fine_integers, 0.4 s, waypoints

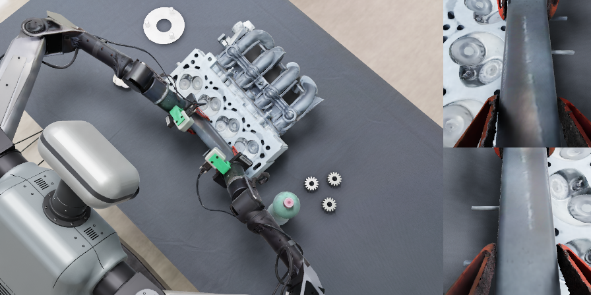R 409 -104 123, 39 64 -66, 90 -12 42, 50. L 425 23 123, 20 -76 -62, -90 11 -43, 50. Camera 153 -307 1424, 20 18 -96, 69 -73 1
40854,-10383,12349,-18780,-19665,-11974,4985,42509,2339,12332,15098,-20865,11622,4990

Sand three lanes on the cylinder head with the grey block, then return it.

41178,-7106,12729,-18593,-19668,-12095,845,43158,5716,11669,15412,-20901,11349,746
